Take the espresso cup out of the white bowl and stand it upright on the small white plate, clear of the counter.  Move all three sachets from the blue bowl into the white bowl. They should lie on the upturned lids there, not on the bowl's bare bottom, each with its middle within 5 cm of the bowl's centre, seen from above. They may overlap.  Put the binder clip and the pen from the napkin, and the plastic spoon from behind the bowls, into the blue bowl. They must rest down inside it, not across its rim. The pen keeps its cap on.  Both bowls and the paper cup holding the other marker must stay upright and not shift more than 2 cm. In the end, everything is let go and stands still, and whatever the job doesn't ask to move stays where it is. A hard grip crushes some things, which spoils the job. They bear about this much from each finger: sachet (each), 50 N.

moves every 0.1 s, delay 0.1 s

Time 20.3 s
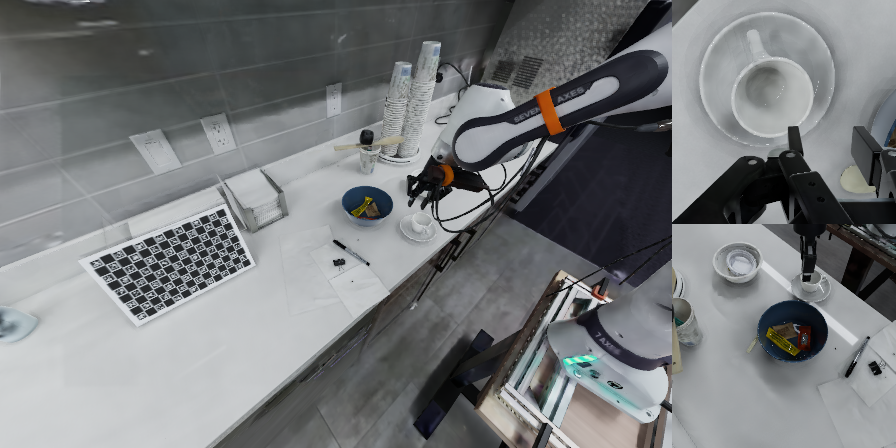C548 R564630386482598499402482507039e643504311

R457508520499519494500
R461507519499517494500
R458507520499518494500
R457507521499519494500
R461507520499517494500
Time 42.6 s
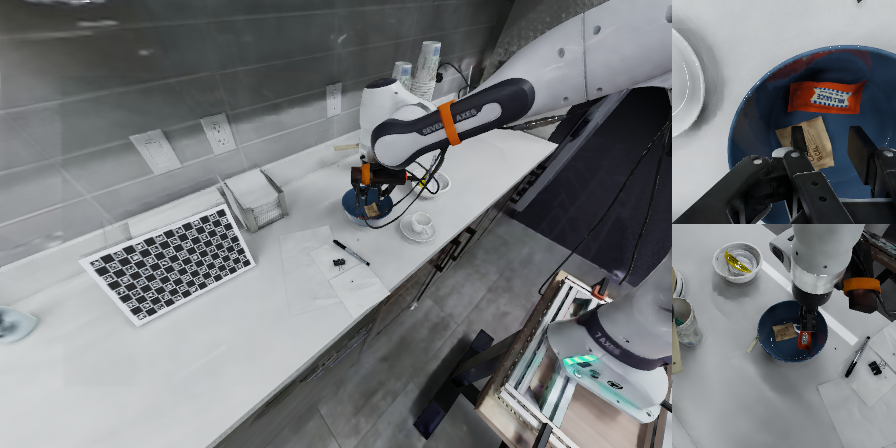C548 R531631390508600500401507512034e616520323

R493499501
R493499500
R494500500
R496501501
R498501501
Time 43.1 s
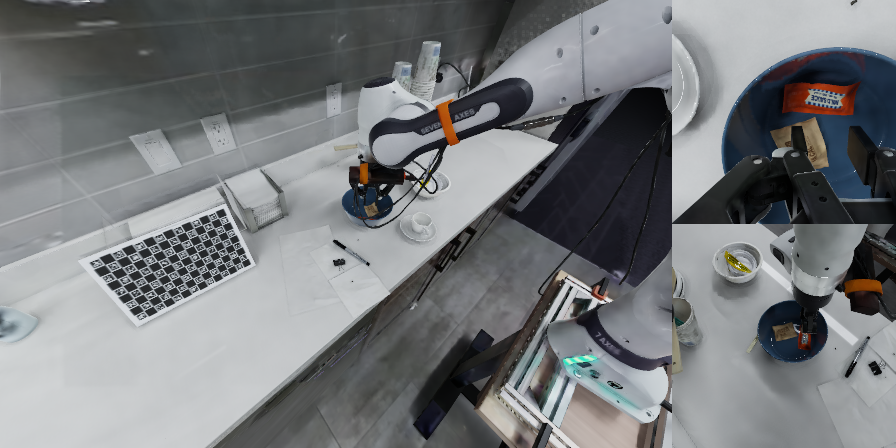C548 R529631389507600500401507511034e615520323

hold
hold
hold
hold
hold
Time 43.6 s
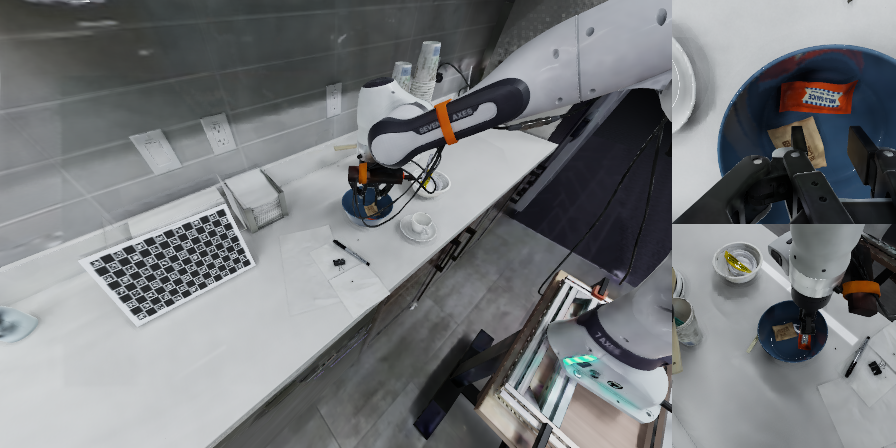C548 R529631390507600500401507512034e615521324

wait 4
R502513501499499500540
R503526503499499500540
R504537504499499500540
R502542505500499501531
R500538505500499502522
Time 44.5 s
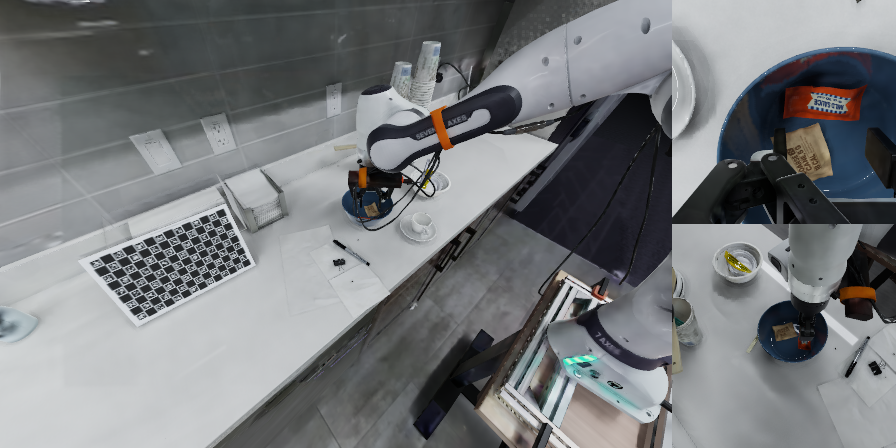C548 R530638390509600498401509512066e613523325

R499532504500499502512
R499525503
R498519503501498503500
R498514502501498503500
R498512502501498503500
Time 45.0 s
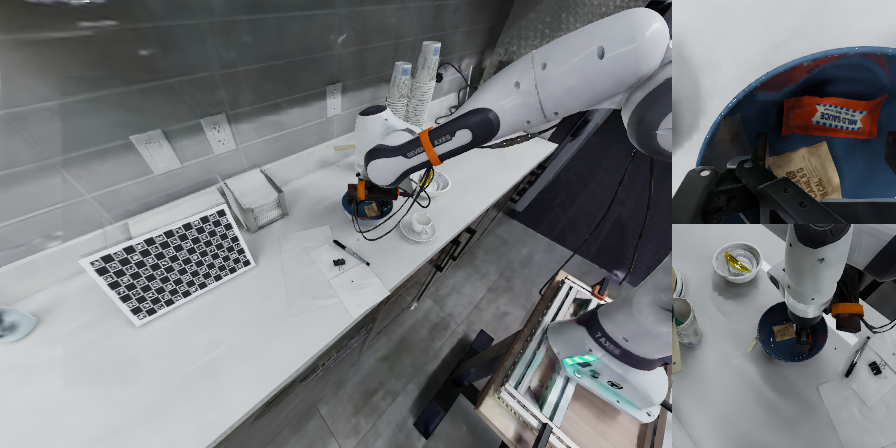C548 R530648391509600498401509512078e610527328

R499512501
R499511501
R499511501
R499511501
R499510501
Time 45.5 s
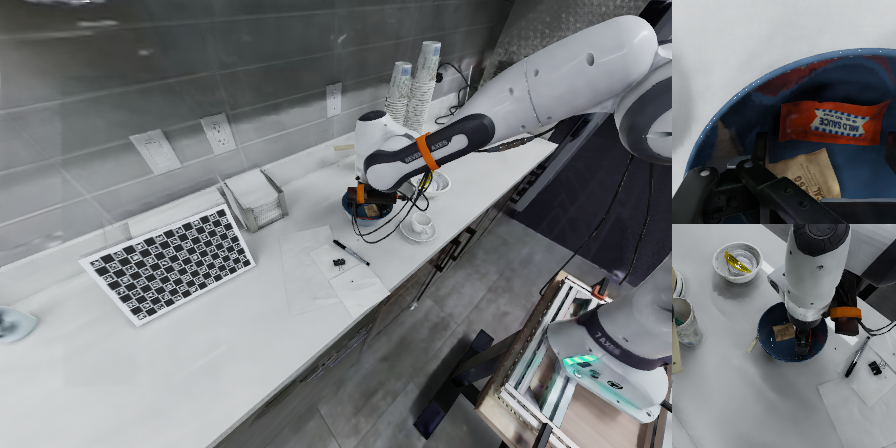C548 R530650391509600498401509512078e609528328

R499510501
R499508501
R500506501
R500505501
R499504501
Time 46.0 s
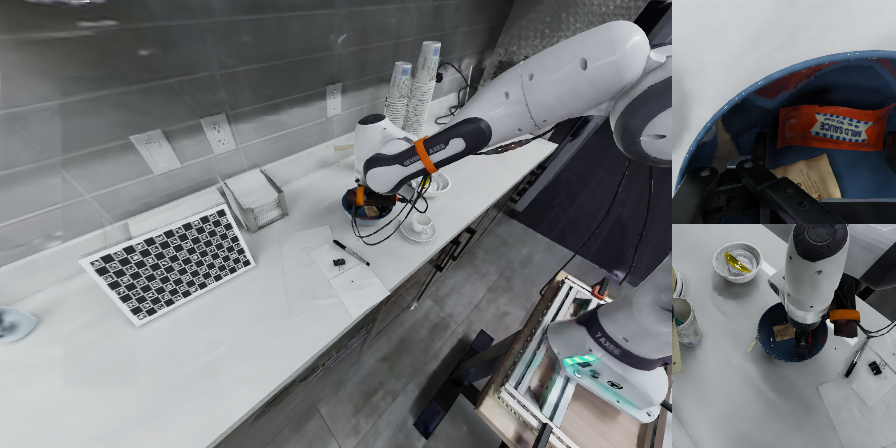C548 R530652391509600498401509512078e609529329

R499504501
R500504501
R500503501
R501502500
hold
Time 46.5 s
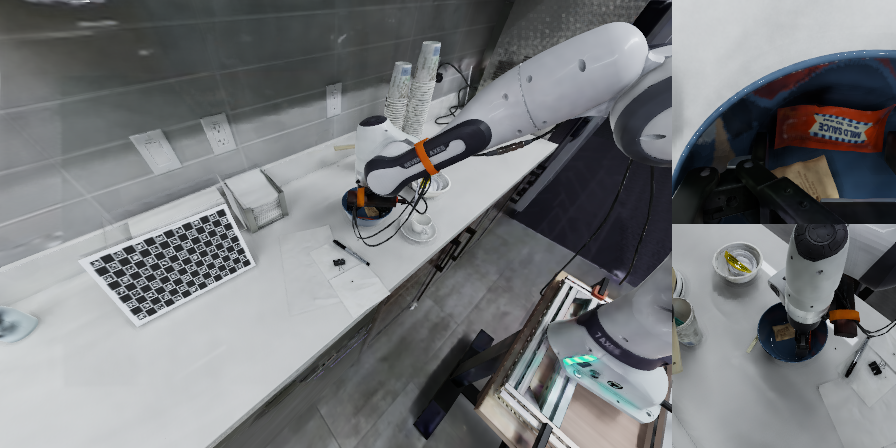C548 R530653391507600500401507511078e609529329

hold
hold
hold
hold
hold
hold
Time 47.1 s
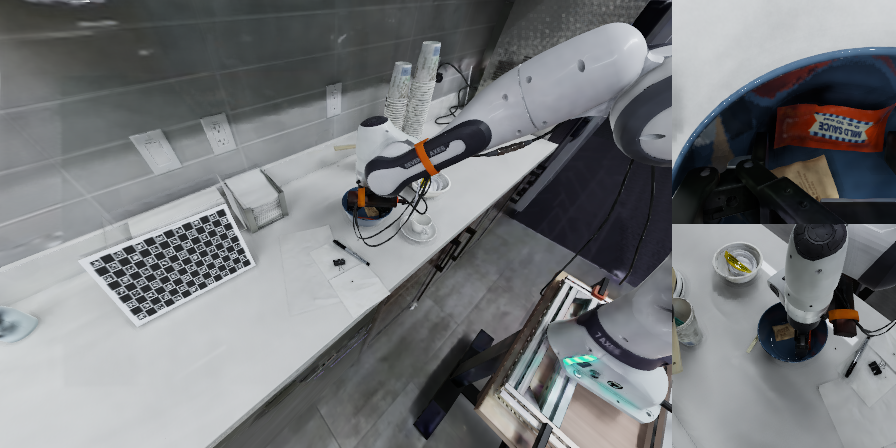C548 R530653391507600499401507510078e609529329

hold
hold
hold
hold
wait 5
R500500500500500499478
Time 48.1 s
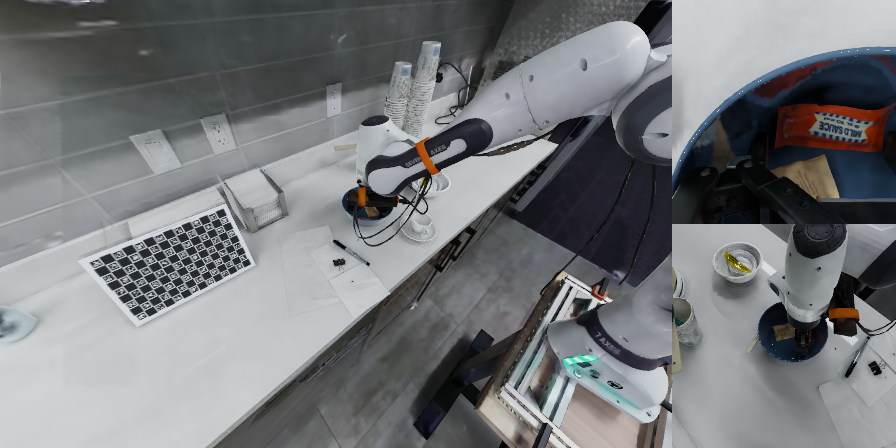C548 R530653391507600499401507511078e609528329

R500500500500500499478
R500500500500500499480
R501502500500500499488
R501502500500500499489
R500502500500500499489
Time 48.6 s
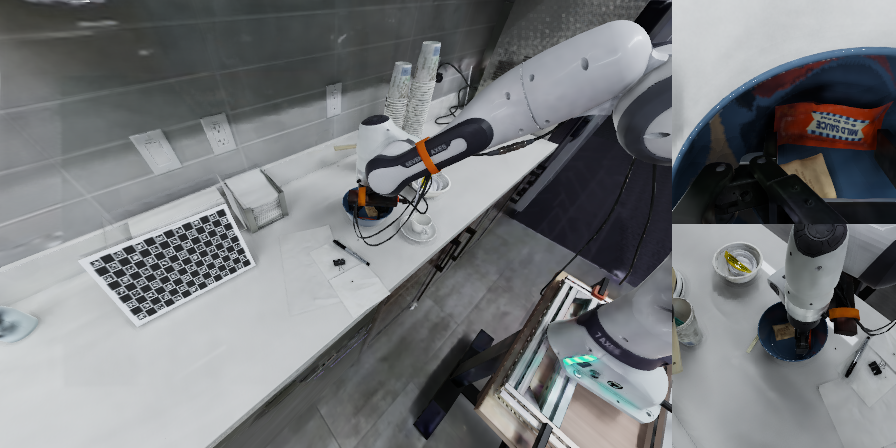C548 R530652391507600499401507511066e609528328

R500502500499500499489
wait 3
R500502500
R495490501
R491477502
R492461505
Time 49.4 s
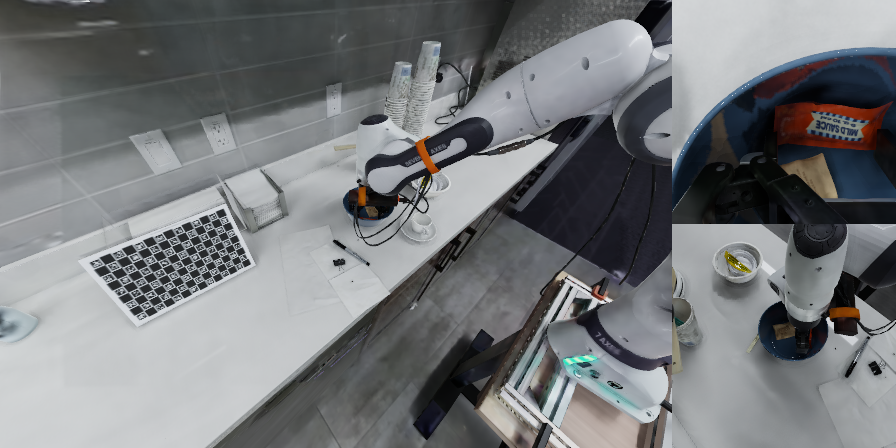C548 R531651391508600498401509510066e610527328

R495447507
R509443514
R523443521
R522459517
R516475511
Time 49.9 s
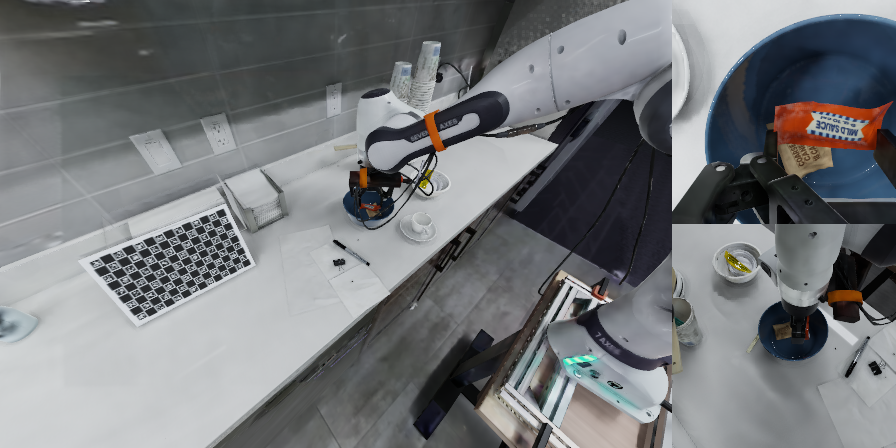C548 R532637395509600499401509510066e612524327

R508488503
R503496498
R501498496
R500496497
R499495498
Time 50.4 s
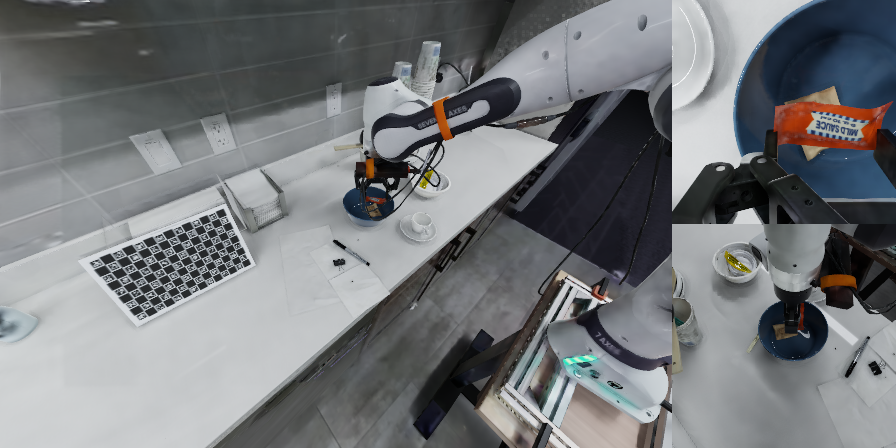C548 R535633397509600498401509511066e615522327

R499495499
R499497500
hold
R499501502
R499502502
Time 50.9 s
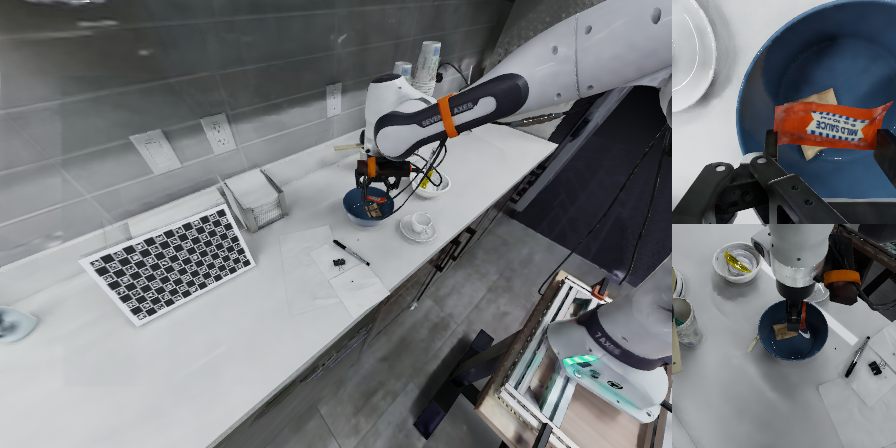C548 R535632396507600498401508510066e616521326

R499502502
R499501502
R499501501
R499501501
R499501501
R499501501
R499501501
R499501501
R499501501
R499501501
R499501501
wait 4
R499500501
hold
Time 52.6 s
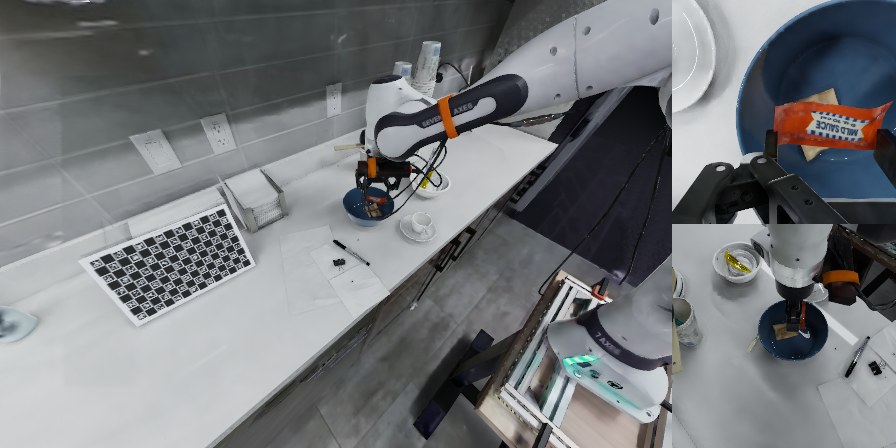C548 R535632397507600498401507511066e617521326

R512500509502498500490
R525500517504496500490
R536500522505495500490
R548500525506494499490
R554497523507493498490
R554494520507492498490
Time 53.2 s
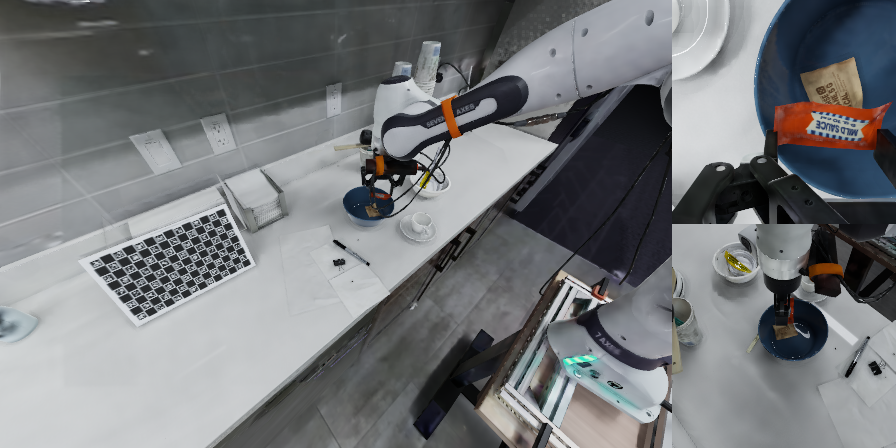C548 R543634406506600503400506506066e619520327

R554493517507492498490
R554492516507491499490
R554493516507492499490
R554494516507492499490
R555494516507492498490
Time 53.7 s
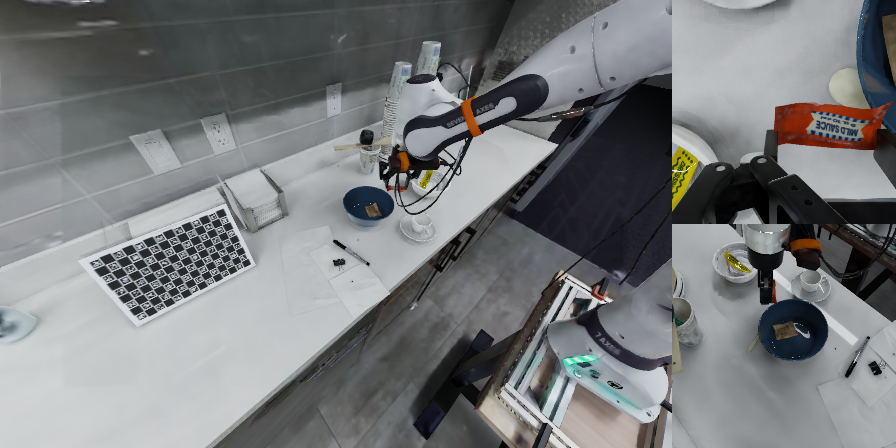C548 R558633416505599511400505497066e625516327

R553495515506492498490
R552495515506492498490
R552495515506491499490
R551496515506491499490
R551497515507491499490
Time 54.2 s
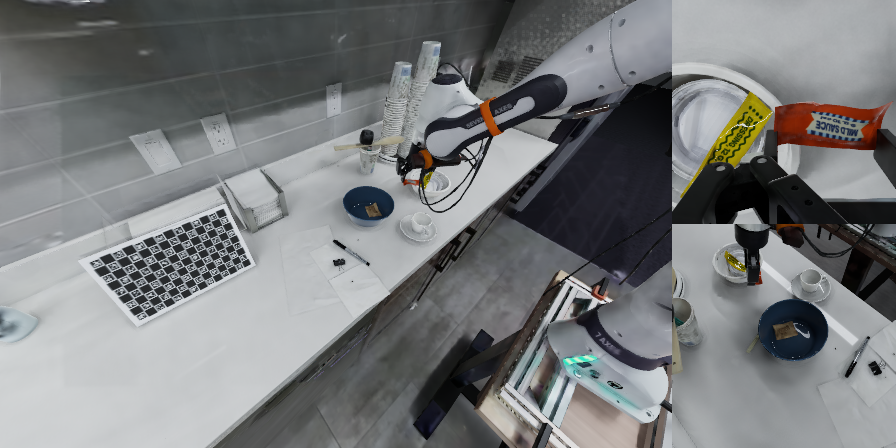C548 R574633426504598518401506488066e631513328

R551499515507492499490
R548500513506492499490
R536499506504494499490
R531501504504495498490
R526502502503495498490
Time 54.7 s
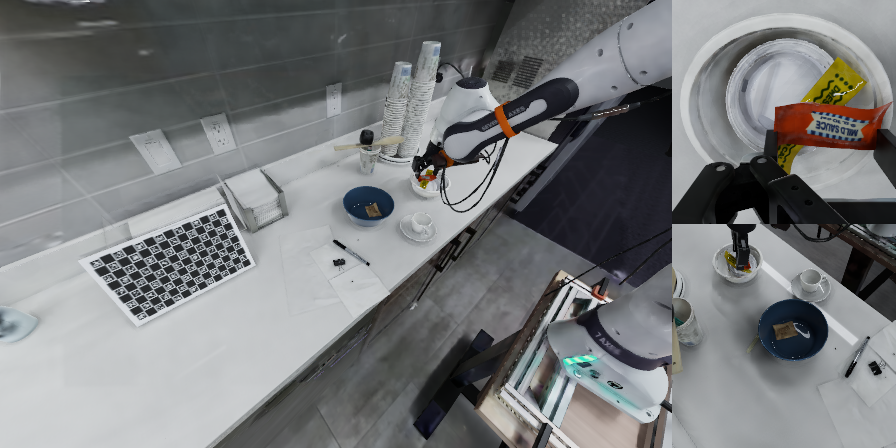C548 R587635433502597523402507482066e635512329

R524504501503496499490
R523504501503496499490
R521504502502497499490
R517503500502497499490
R513504499
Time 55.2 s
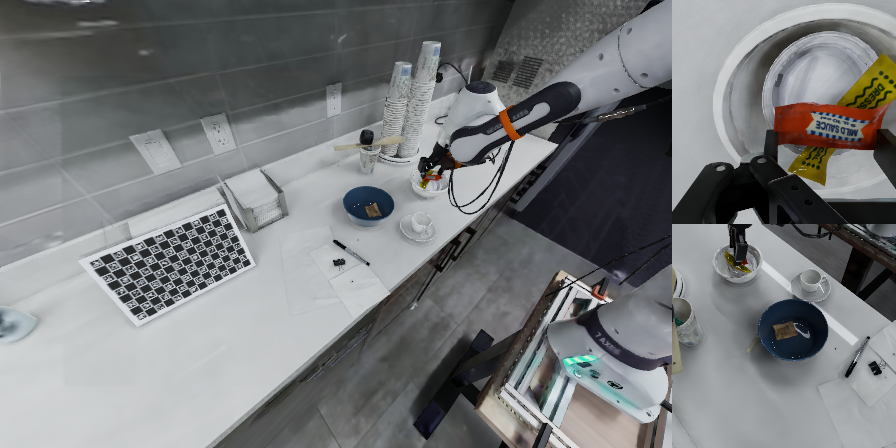C548 R594637436502597526403507479066e637512330

R510507497
R509509497
R508511497
R508510498
R507507498
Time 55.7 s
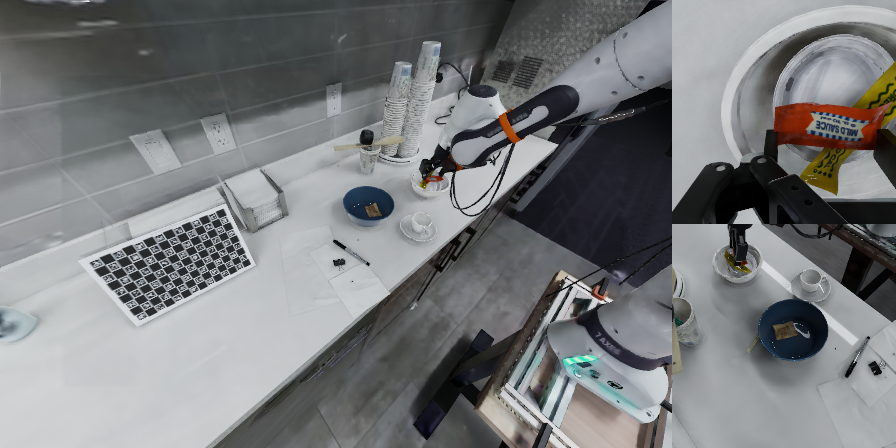C548 R595639436501596526403507478066e637513331

R507504498
R507502497
R507501497
R506501497
R505500498
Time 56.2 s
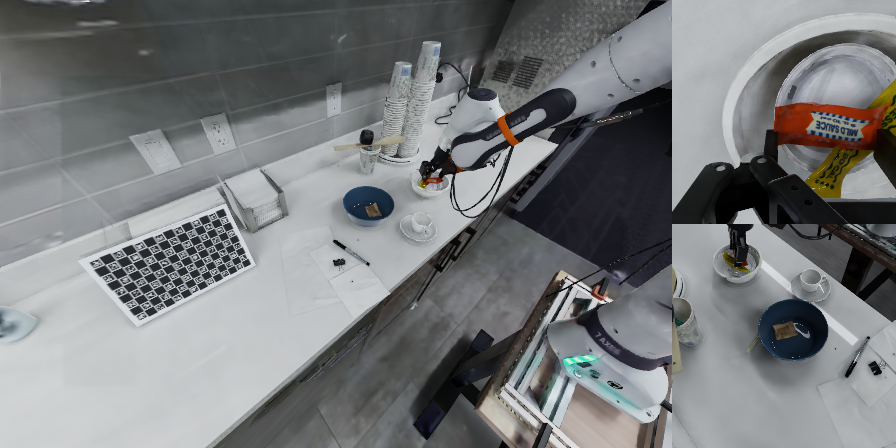C548 R596641436501596527403508477066e636513331

R503498498
R501498498
R501497498
R500497498
R500497498
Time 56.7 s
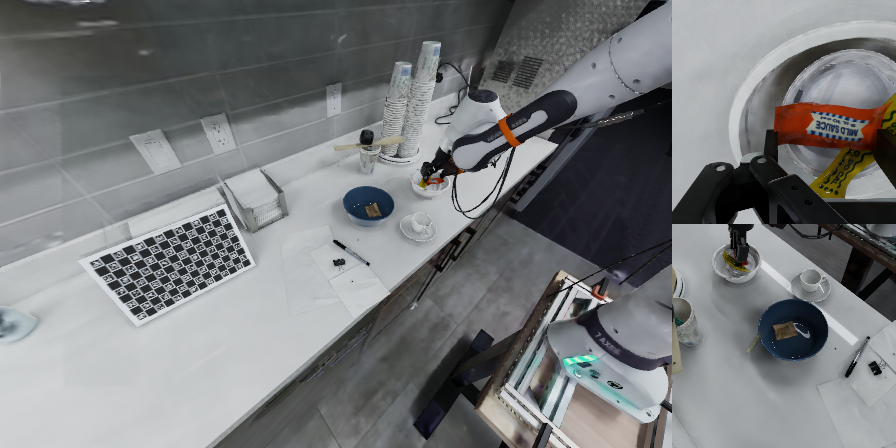C548 R597641436502596527403508477066e637513331

R500498498
R499498499
hold
hold
hold
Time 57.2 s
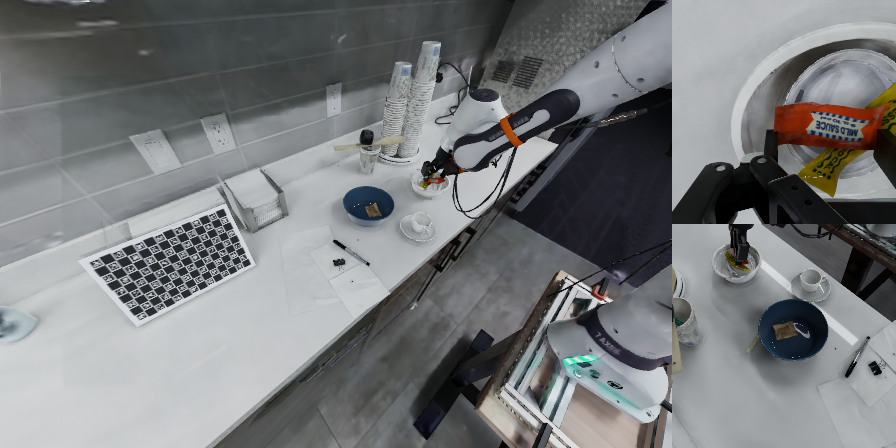C548 R597640436502596527403508477066e637513331

hold
hold
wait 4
R501501500500501499514
R501501500499501499511
R500501499499501500511
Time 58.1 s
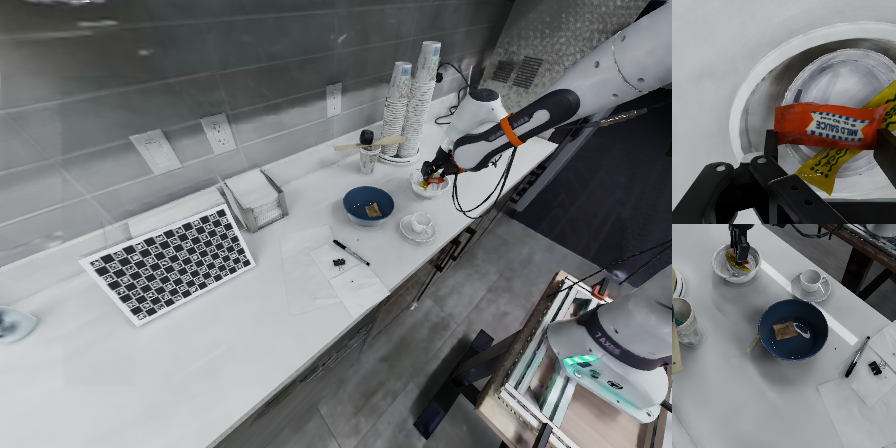C548 R596640436502596527403508477075e637513330

hold
hold
hold
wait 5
R486485494
R473471487497500500500
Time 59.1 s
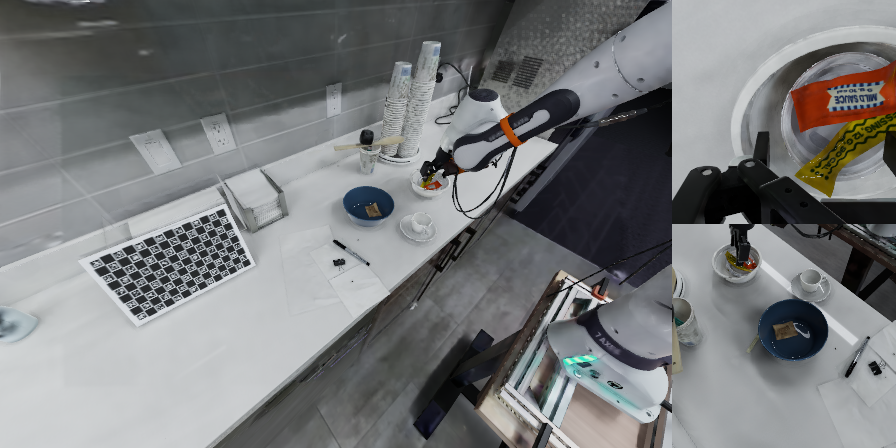C548 R597640435502596527403509478077e637512330

R461470479496500501500
R454474475495500501500
R454483473495500501500
R469493480496500501500
R470499482496500501500
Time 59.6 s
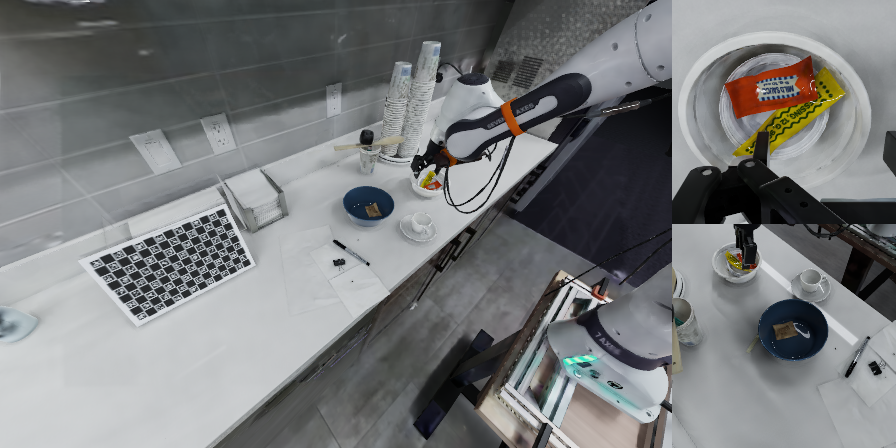C548 R582631427502598522403507477077e636511326

R468501481495501501500
R462501479495501501500
R468501485496501501500
R465503485496500501500
R463505484496501501500
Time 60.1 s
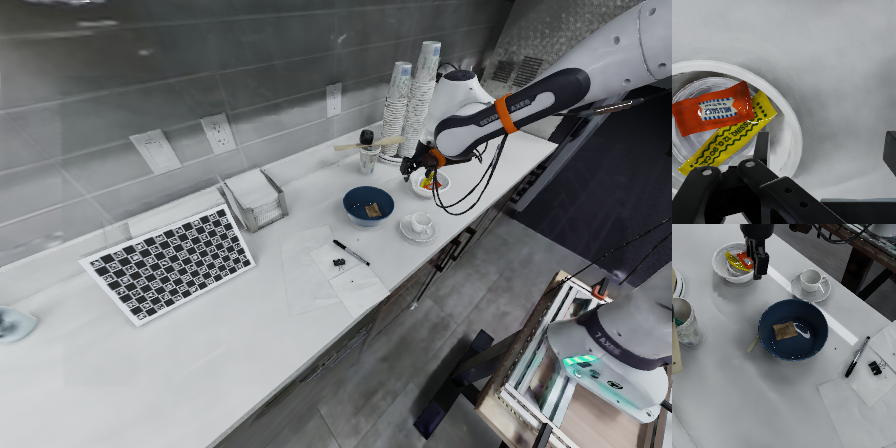C548 R571630420501599517403505477077e634511324

R458506482495501501500
R466506487496501500500
R464506486496500500500
R463506486495500500500
R458506483495501501500
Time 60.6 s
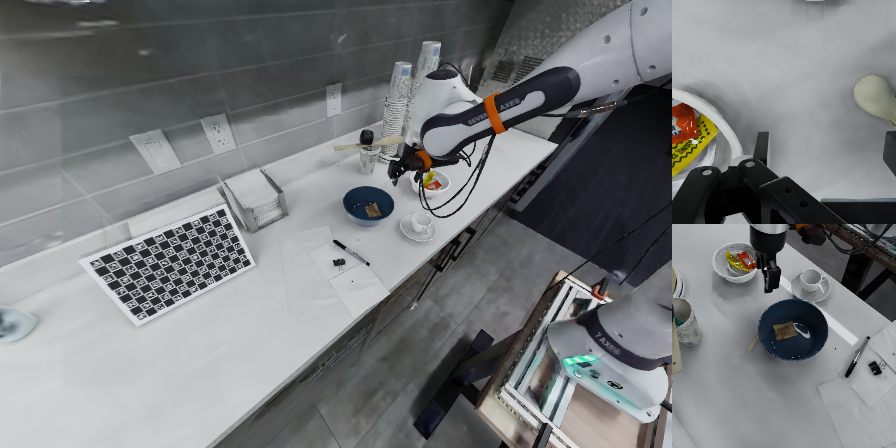C548 R559630412501599512403504476077e630512324

R466506488496501501500
R464507487496501501500
R462507485495501501500
R459507483495501501500
R465506487496500500500
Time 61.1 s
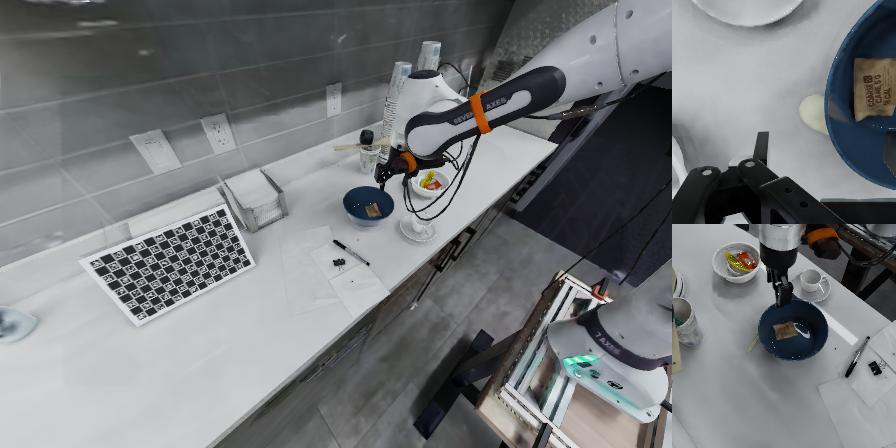C548 R548630406501600507403502477077e626514325

R468506489496500500500
R472507491496501500500
R475507493497501501500
R477507494497501501500
R480506495
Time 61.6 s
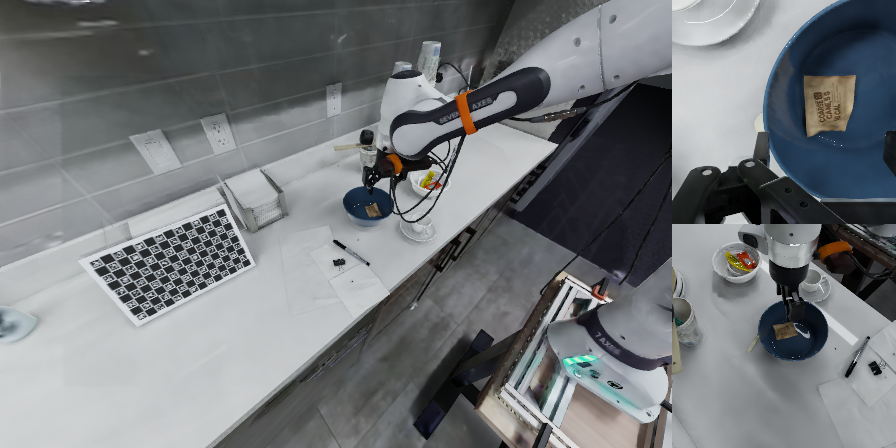C548 R539630400501600503403501476077e622517325

R483506496
R484506496
R485506496498501500500
R485506496
R486506496
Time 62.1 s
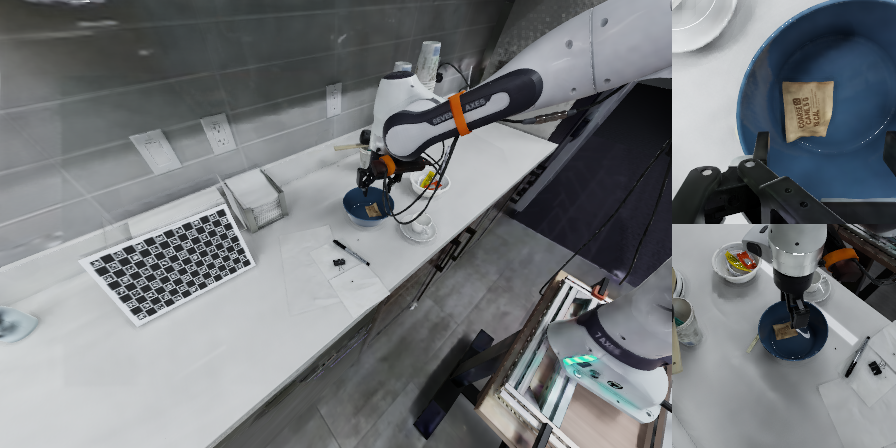C548 R535630398501600502403501477077e620518326

R488506498
R491506499
R493506500
R494506501
R495506501
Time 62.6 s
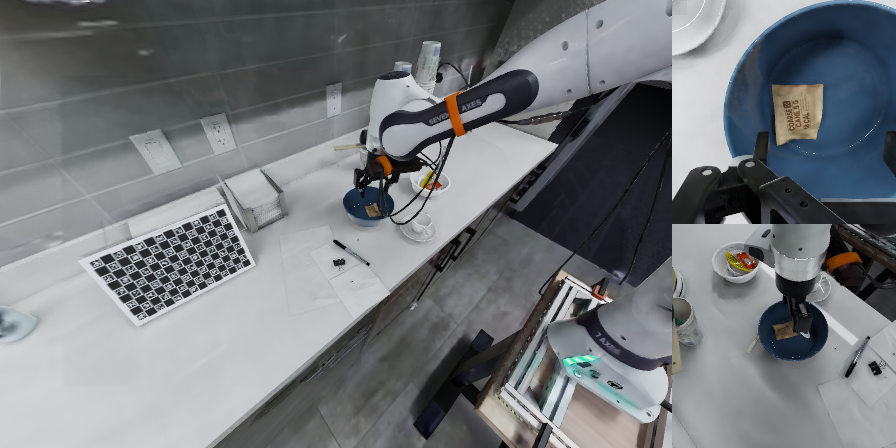C548 R532630397501600501403501477077e619519326

R495505501
R497504500
R498502500
hold
hold
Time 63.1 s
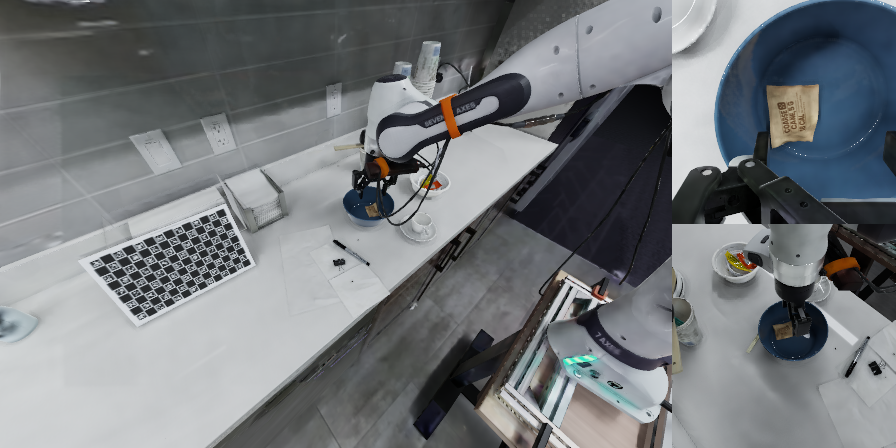C548 R531632397501600500403501477077e617521327

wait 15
R501513500500500499500
R500527500500500498500
R499538500500499497500
R497544502501499496500
R494541505502499497500
R493536508503499498500
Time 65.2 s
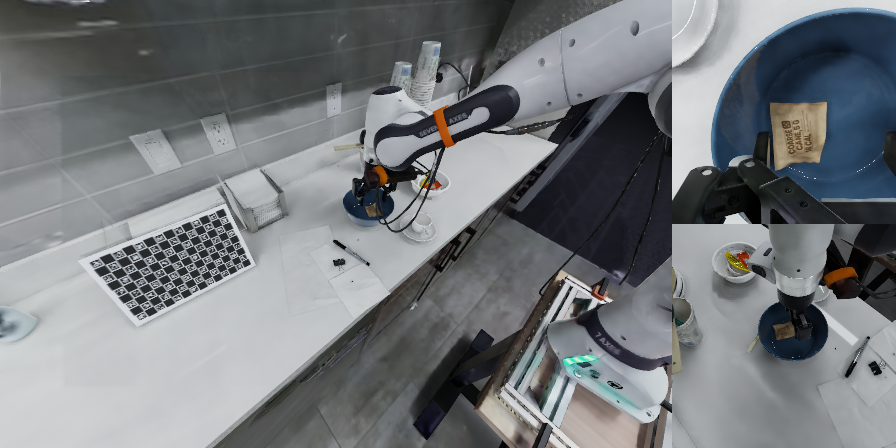C548 R532639395504600498403503477077e615523328

R493529511504499499500
R493523513504499499500
R494517513504499499500
R494515513504499499500
R494515514505499499500
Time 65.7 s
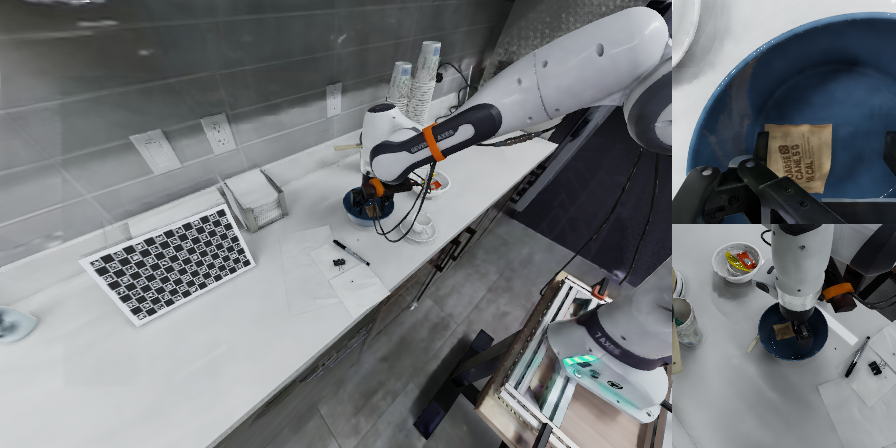C548 R532648394505600497403504477077e612526330

R494514514505499500500
R494514513505499500500
R495514513504499500500
R495514512504499499500
R495514512504499499500
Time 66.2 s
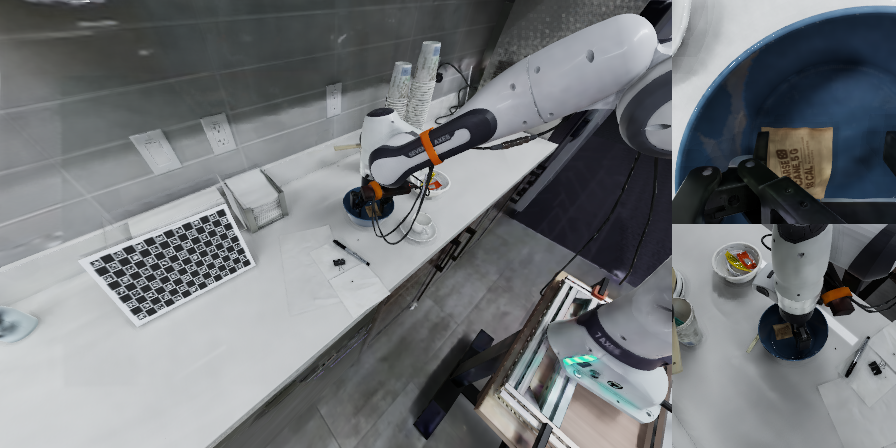C548 R532650394505600497403504477077e611527330

R495512513504499500500
R494510513505499500500
R495508513505499500500
R495507512504499500500
R496507512504498499500
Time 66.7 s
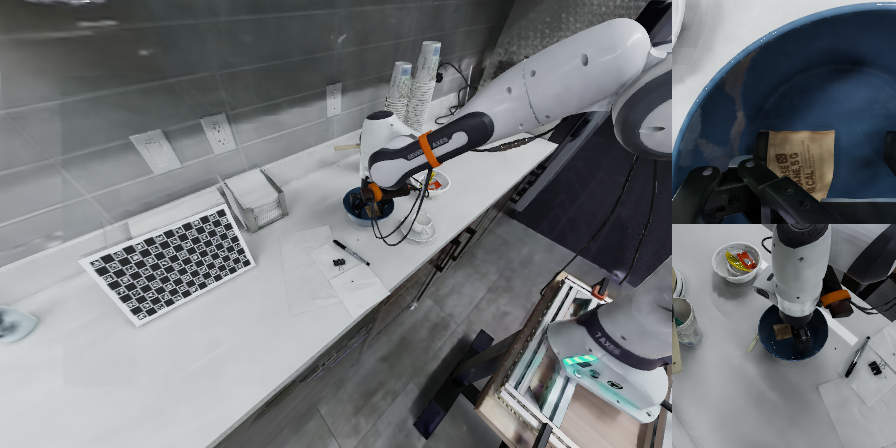C548 R532652395505600497403504478077e611528331

R496507512504498499500
R496507510504499499500
R496505507
R497503504
R499501502
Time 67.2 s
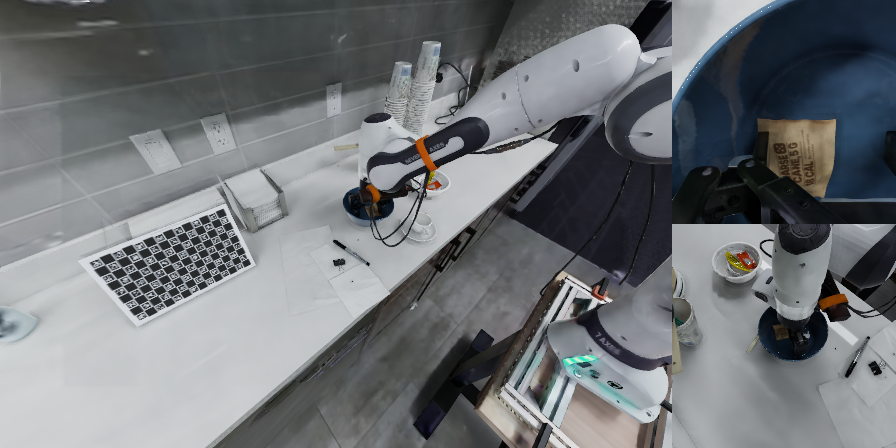C548 R531653397506600501403506477077e610530331

hold
R502501500
R502501499
R502501499
R502501499
R502501499
R502501499
R502501499
R502501499
R502501499
R502501499
R502501499
R502501499
R502501499
R502501499
R498500499499500500470
R494498498499500500470
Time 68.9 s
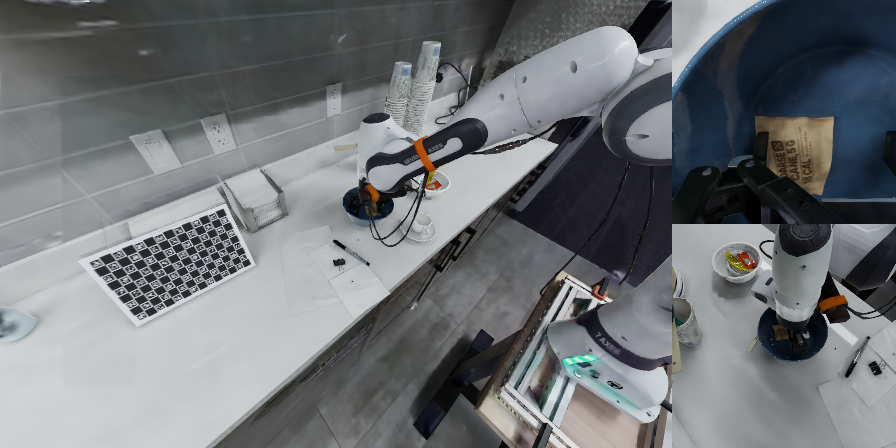C548 R530653398505600502403506477075e609530331

R493498497499500500472
R494500495499500499483
R497495495499500499493
R498489495
R504473500498500502500
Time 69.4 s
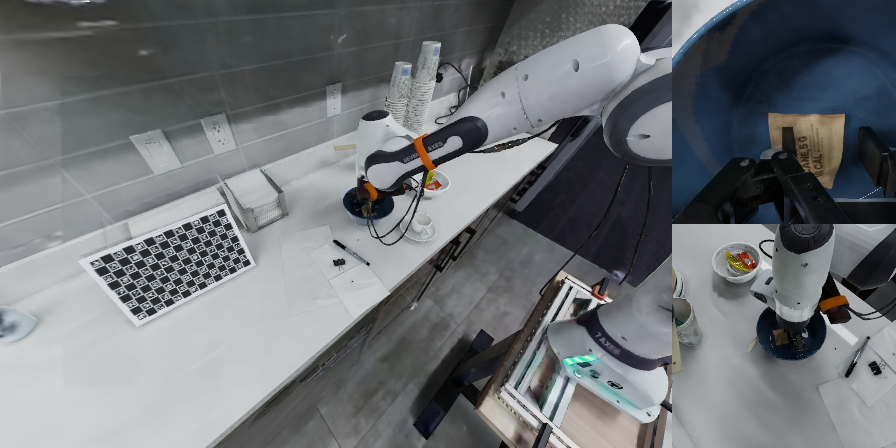C548 R529651398505600502403505477046e610529331

R510458505497500505500
R510459504497499505500
R508464500497499505500
R504474493496498504500
R499483488496498503500
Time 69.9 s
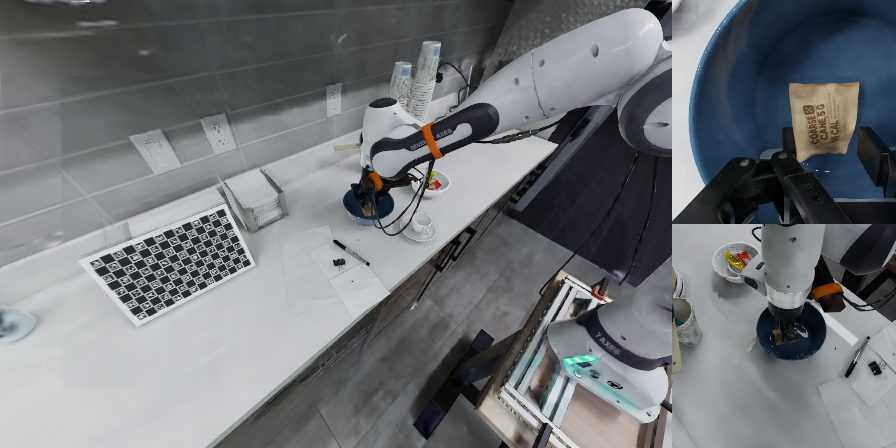C548 R532645403503600503402504479046e612527331

R497487487496498503500
R496488488496498503500
R497487490496498503500
R499489494497498502500
R500493497
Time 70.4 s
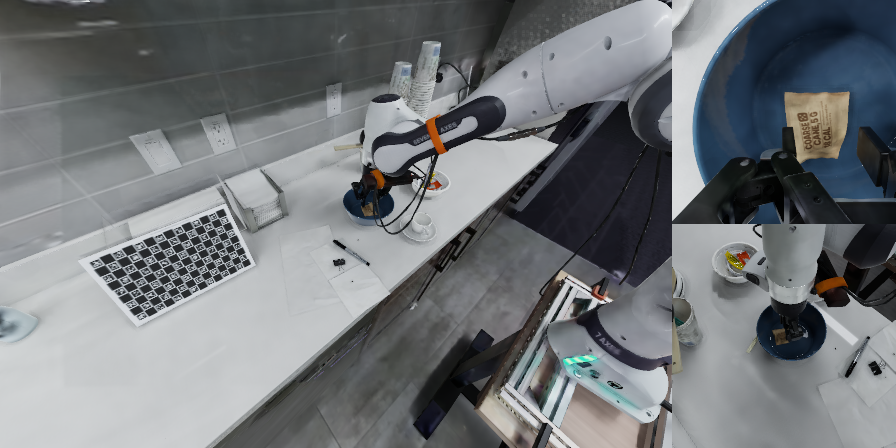C548 R531642400501600500403501477046e614525330

R501498500
R501502501
R500504501
R499503501
R498502502
